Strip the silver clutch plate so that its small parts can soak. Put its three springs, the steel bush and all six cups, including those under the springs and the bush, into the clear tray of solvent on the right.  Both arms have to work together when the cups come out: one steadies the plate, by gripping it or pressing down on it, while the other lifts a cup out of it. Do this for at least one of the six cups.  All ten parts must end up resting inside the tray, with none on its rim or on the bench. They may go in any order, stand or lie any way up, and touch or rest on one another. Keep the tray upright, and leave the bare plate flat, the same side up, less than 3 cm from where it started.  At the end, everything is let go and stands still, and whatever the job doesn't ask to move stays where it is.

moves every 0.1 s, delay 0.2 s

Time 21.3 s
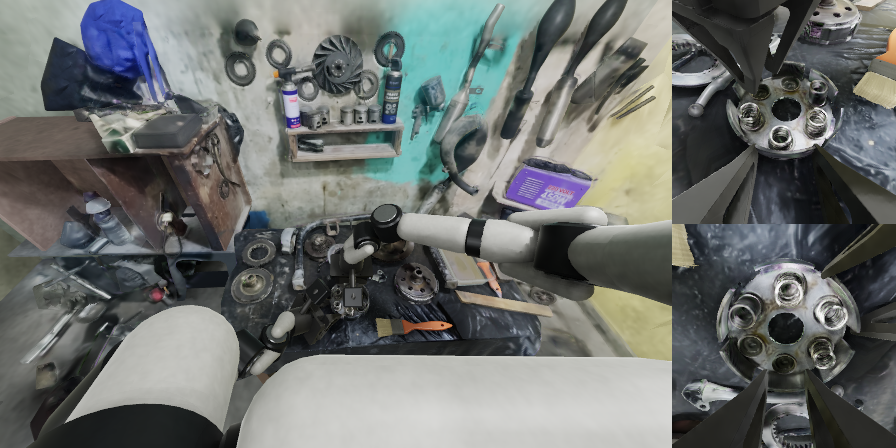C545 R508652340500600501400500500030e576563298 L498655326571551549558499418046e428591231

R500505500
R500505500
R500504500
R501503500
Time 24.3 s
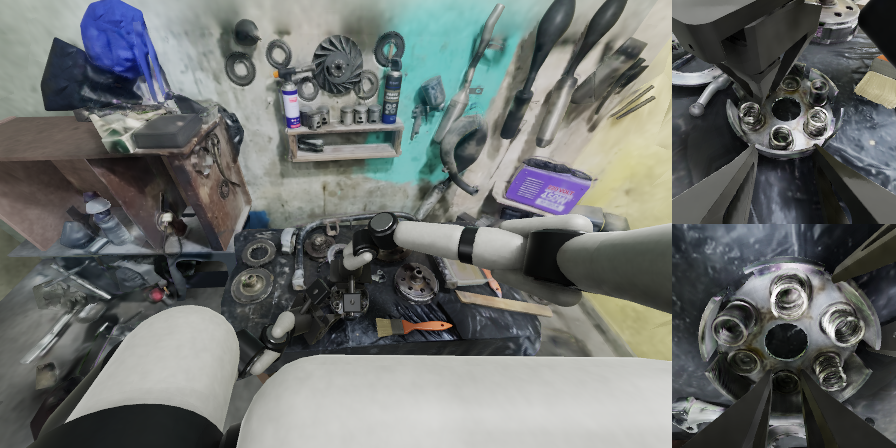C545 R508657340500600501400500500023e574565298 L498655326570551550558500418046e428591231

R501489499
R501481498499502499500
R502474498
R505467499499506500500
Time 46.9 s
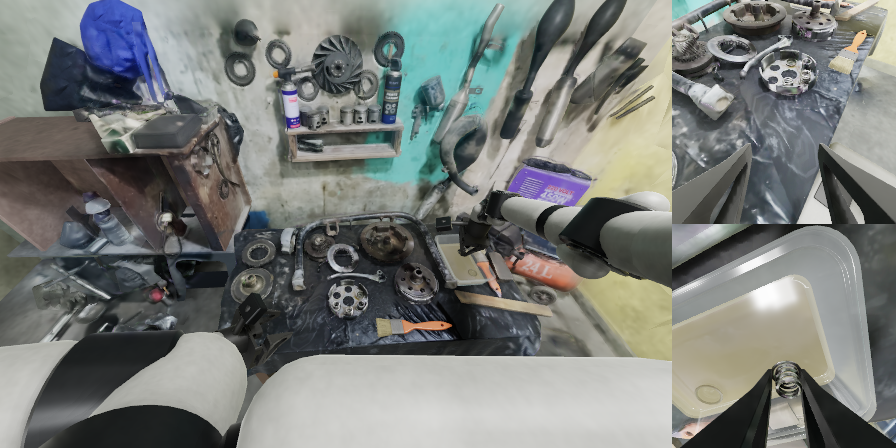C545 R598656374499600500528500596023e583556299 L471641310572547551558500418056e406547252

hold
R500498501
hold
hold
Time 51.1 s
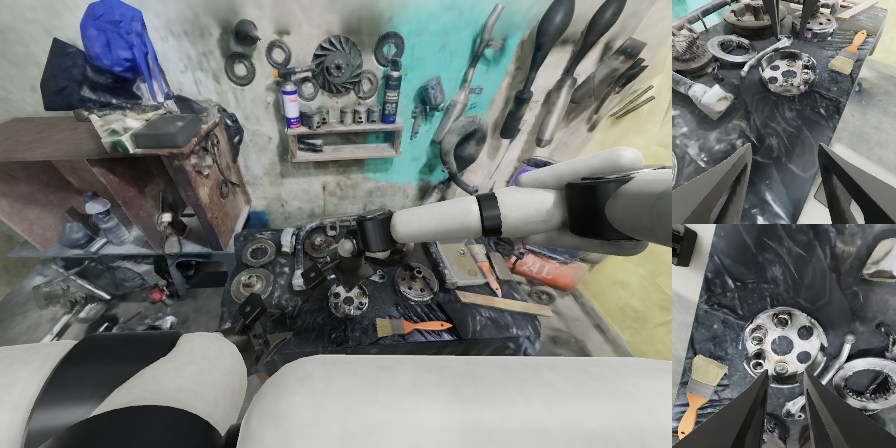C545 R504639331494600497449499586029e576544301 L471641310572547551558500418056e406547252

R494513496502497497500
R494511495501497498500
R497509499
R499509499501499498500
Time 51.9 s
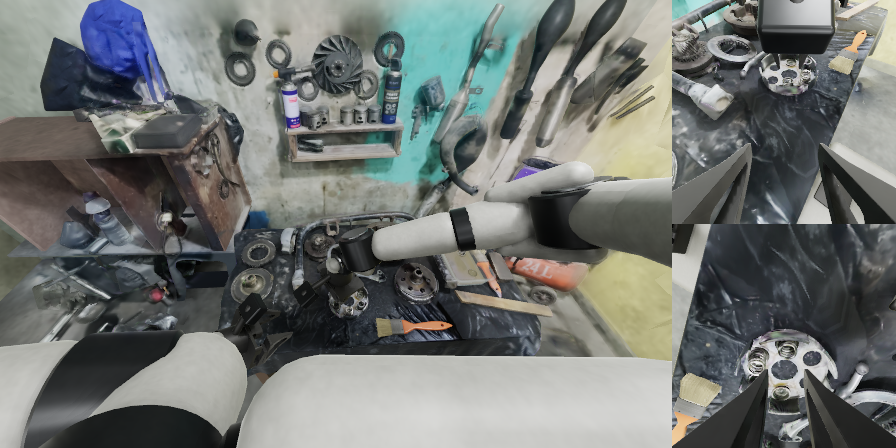C545 R501647329500600499444501583029e569549302 L471641310572547551558500418056e406547252

R499506498
R499503499
hold
hold
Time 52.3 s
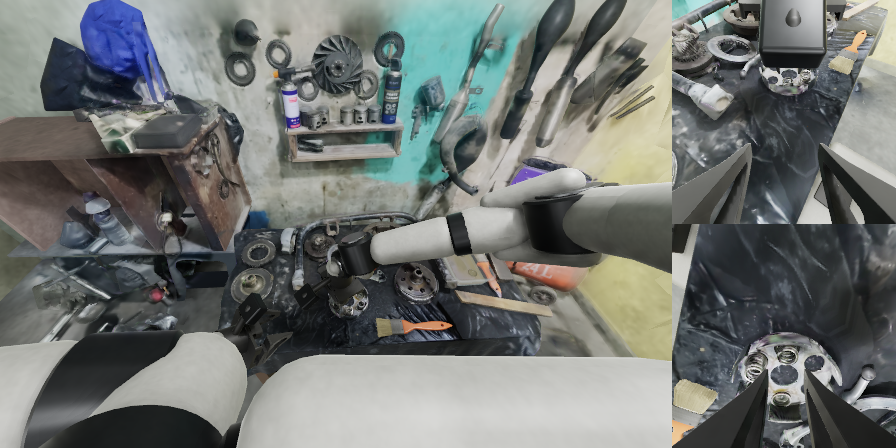C545 R501650330500600499445501584029e568551302 L471641310572547551558500418056e406547252

R498500499
R498500499
hold
hold
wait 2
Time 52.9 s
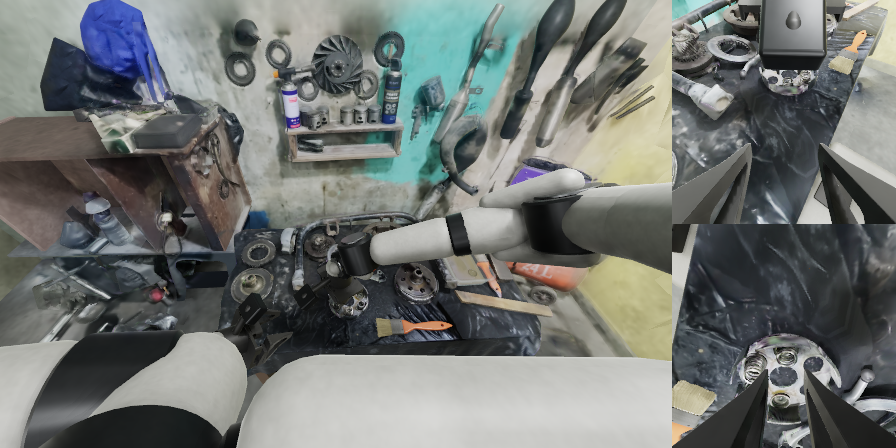C545 R501650330500600500445500583029e568551302 L471641310572547551558500418056e406547252

R499502500
R499505500500498500500
R499505500
R499505500
R499505500
R499505500
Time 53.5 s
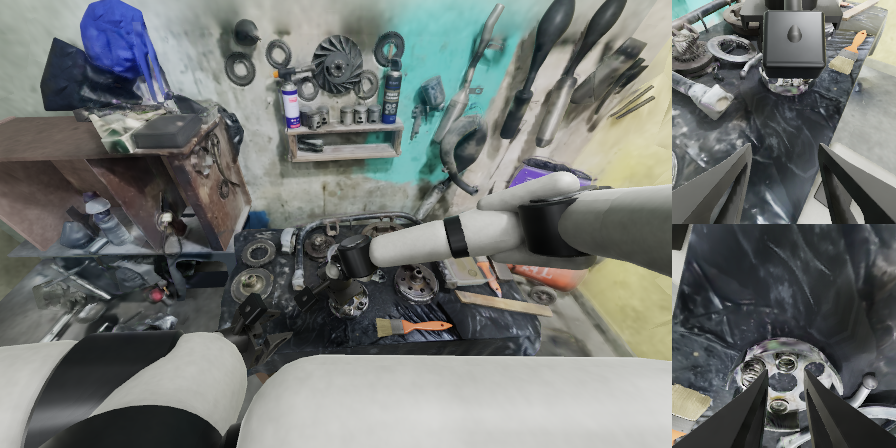C545 R501652330500600500443500582029e568552302 L471641310572547551558500418056e406547252

R500505499
R500506500
R500505499
R500504499
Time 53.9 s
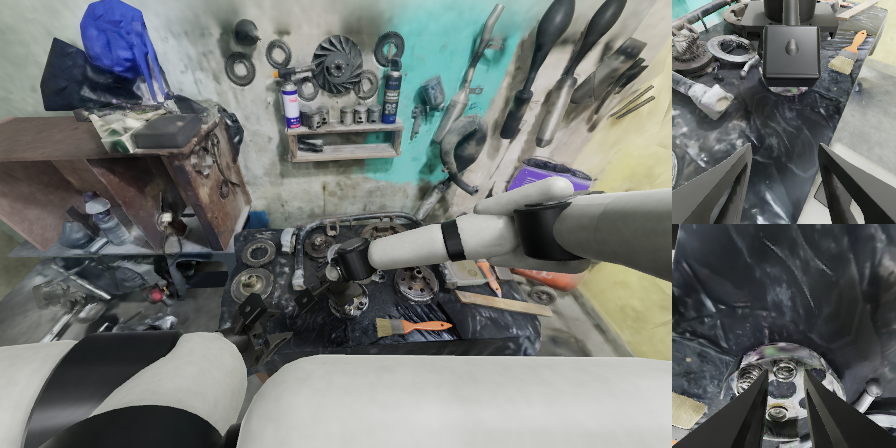C545 R501655330500600500443500582029e567554302 L471641310572547551558500418056e406547252

R499503500
R500503500
R500502500
R500501500
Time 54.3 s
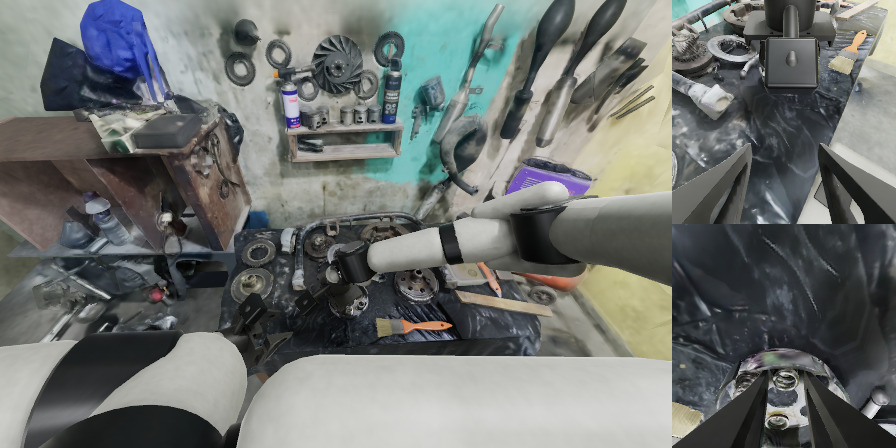C545 R501657330500600500443500582029e566555302 L471641310572547551558500418056e406547252

R500502500
R500500500
R500500500
hold
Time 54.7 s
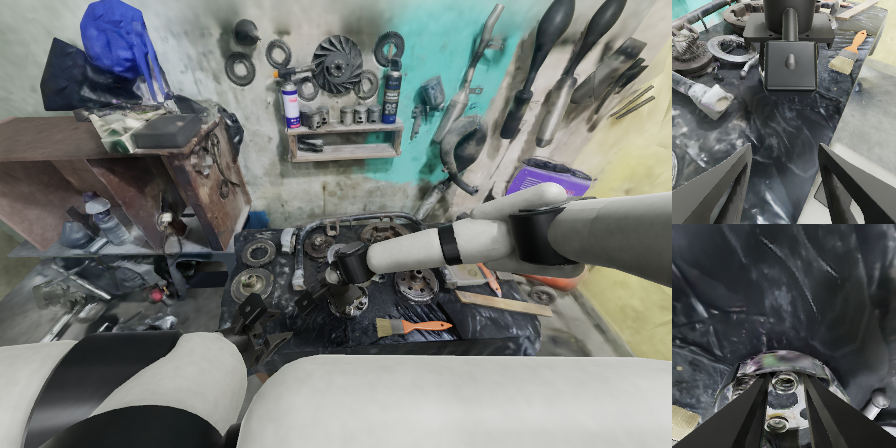C545 R500657330500600500443500582029e566556302 L471641310572547551558500418056e406547252

hold
R500500500500500500489
R501500500500500500489
R501500500500500500493
R501500500500500500495
R501500500500500500495
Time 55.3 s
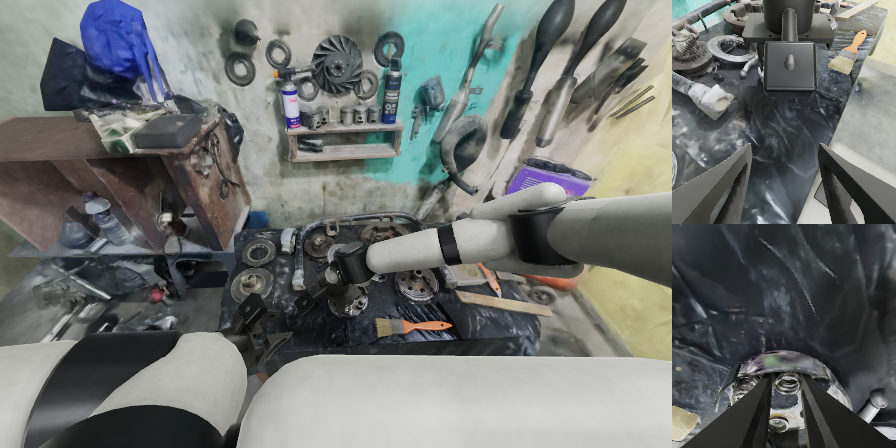C545 R500657330500600500443500582023e566556302 L471641310572547551558500418056e406547252

R501500499500500500495
R501500500500500500505
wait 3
R501498500
R501496500
R502492500
R503489501
R504480502
R505474504
R511468507499504500500
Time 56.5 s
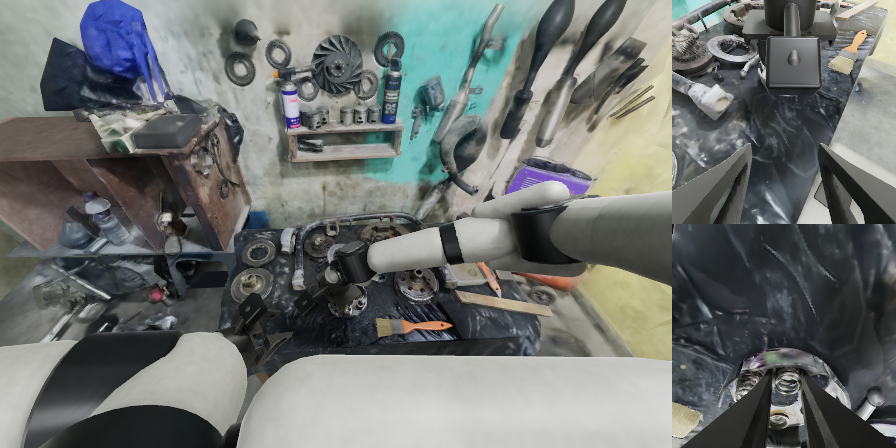C545 R500655329499600500442499581023e567554302 L471641310572547551558500418056e406547252

R515465509498506501500
R524467513499506501500
R529471515499506501500
R534478514498506502500
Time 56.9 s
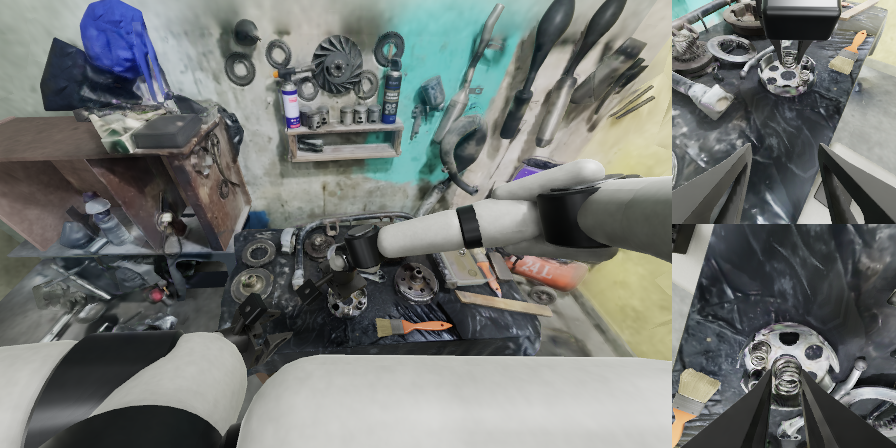C545 R503645331497600499444500583023e572547302 L471641310572547551558500418056e406547252

R534481515499505502500
R535486514499505501500
R534488514499505502500
R534489514500505501500
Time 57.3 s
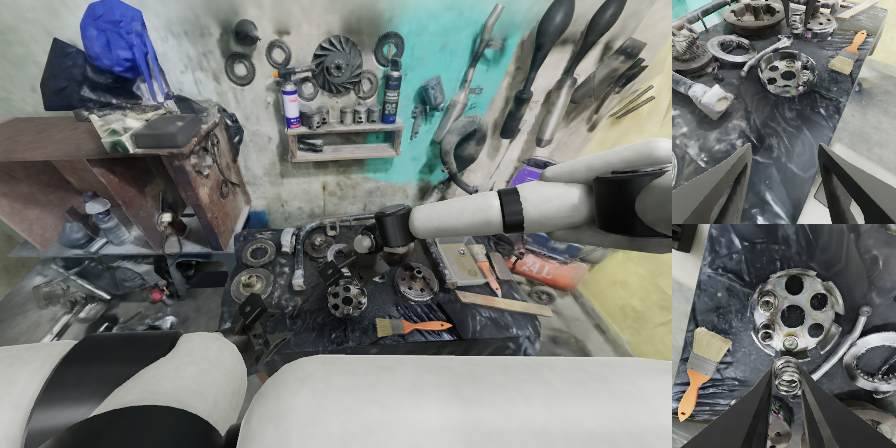C545 R515638335495600497449500586023e582540299 L471641310572547551558500418056e406547252

R535490514500505500500
R533491514500504500500
R534492515500505501500
R537494516500506500500
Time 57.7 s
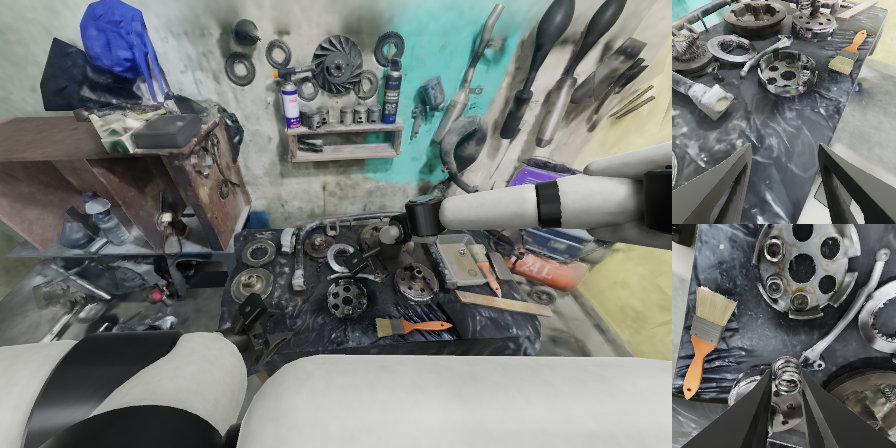C545 R528636339494600497453500588023e589537295 L471641310572547551558500418056e406547252

R538495516500506500500
R535494515500505500500
R535494514500505500500
R535495514500505500500
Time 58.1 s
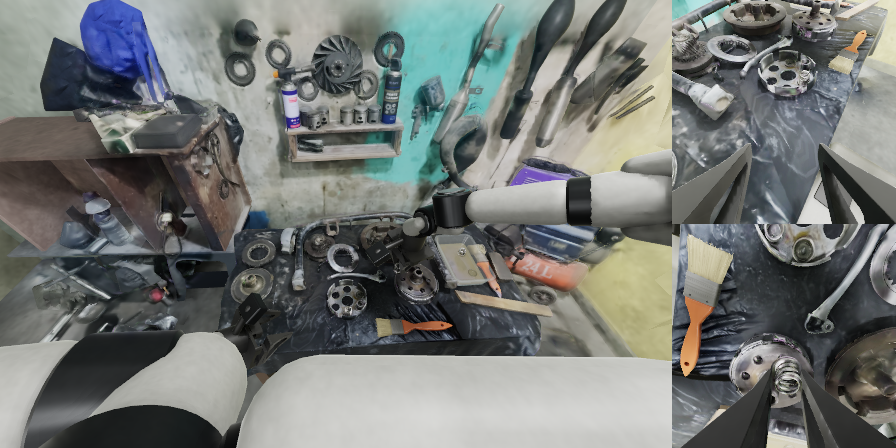C545 R542636344494600497458500591023e594534291 L471641310572547551558500418056e406547252

R536495514500505500500
R536496513500505500500e512501491
R536497512500505500500e511502492
R537498512500505500500
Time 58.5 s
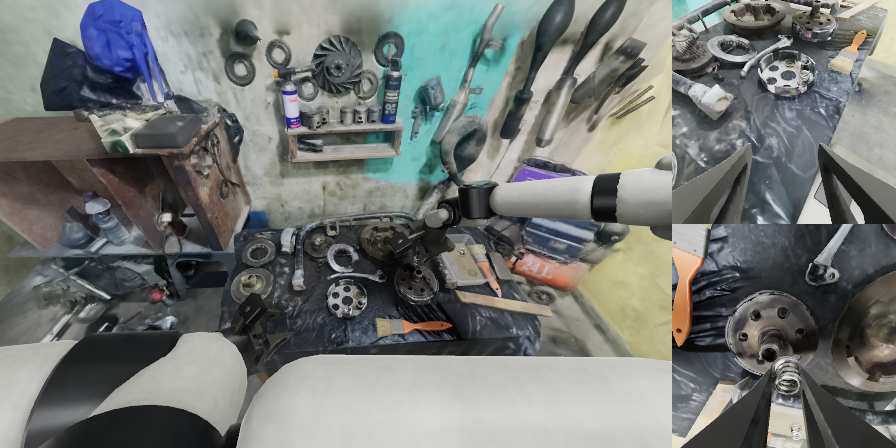C545 R555635350493600498462499593023e598533288 L471641310572547551558500418056e406547252

R537498512499505500500
R536496514500505500500
R535496514500505499500
R536499512500504499500
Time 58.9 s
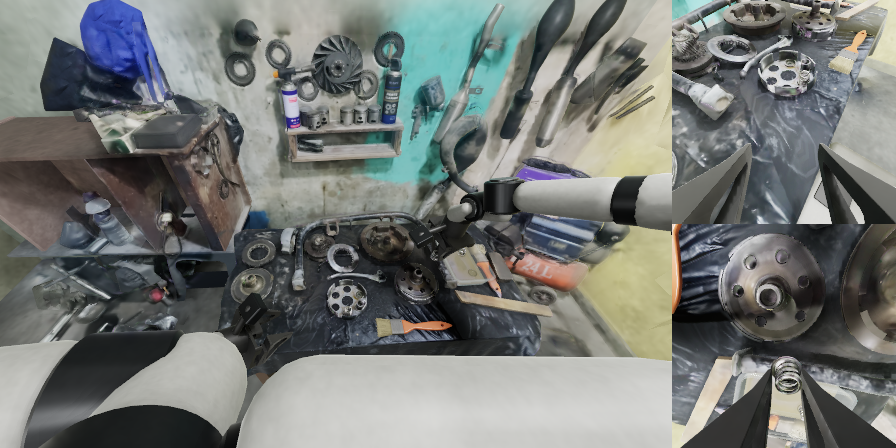C545 R566635354493600498467500594023e601534286 L471641310572547551558500418056e406547252

R535500512500504500500
R535503512500505500500
R536505512500505499500
R531509511500504498500
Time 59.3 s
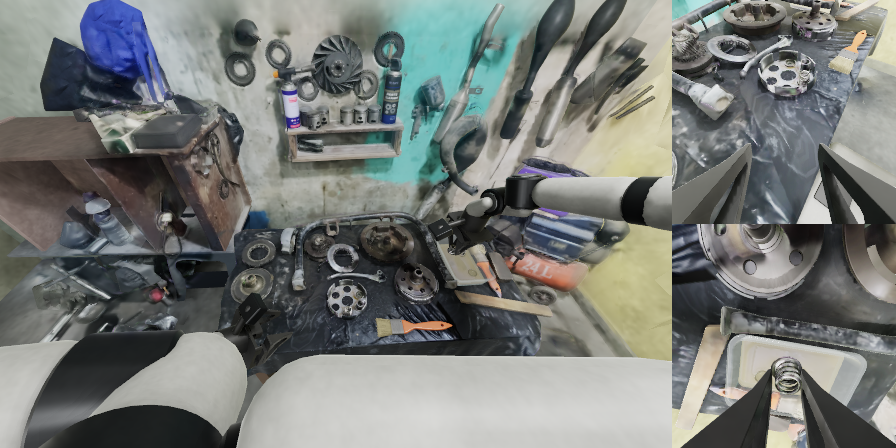C545 R582636359493600499473499596023e601536286 L471641310572547551558500418056e406547252

R525512511501503498500
R516516509501502498500
R513519508500503498500
R505512505
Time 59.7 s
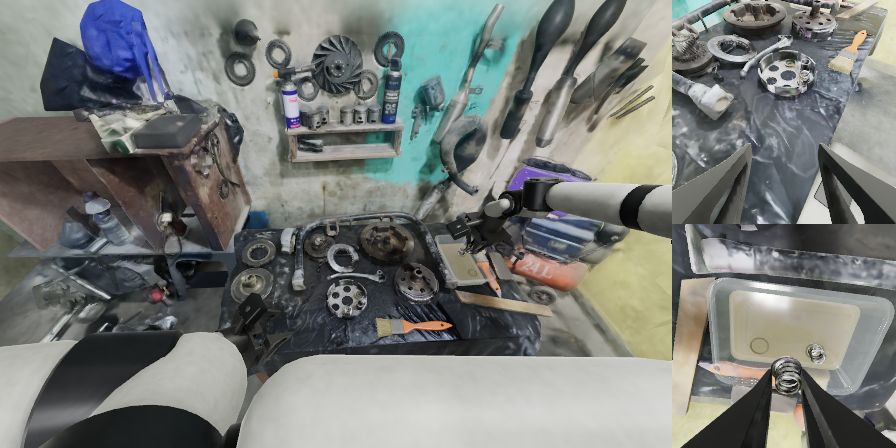C545 R596641363497600499479500598023e600541288 L471641310572547551558500418056e406547252

R499511504501501500500
R498510505502501499500
R498510505
R499509503
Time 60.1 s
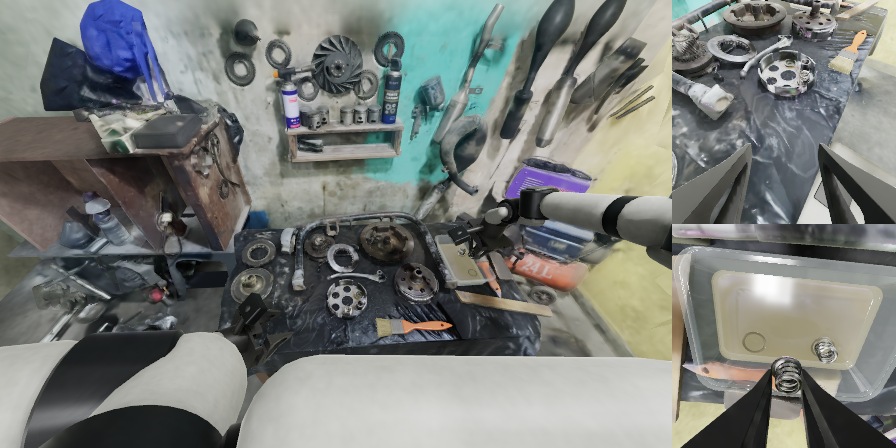C545 R599647364499600499481500598023e598546290 L471641310572547551558500418056e406547252

R500506504501502500500
R498505504
R497504504
R498503504
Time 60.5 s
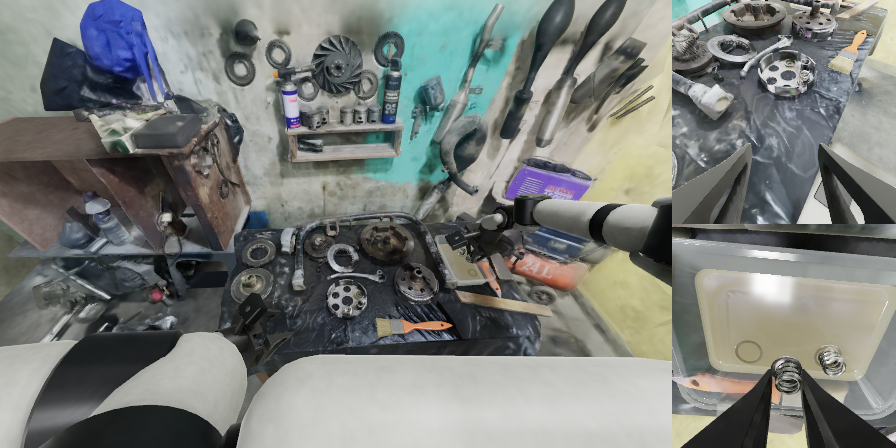C545 R600652364500600499483501598023e596549291 L471641310572547551558500418056e406547252

R498503504
R498504504
R498502504
R498499503
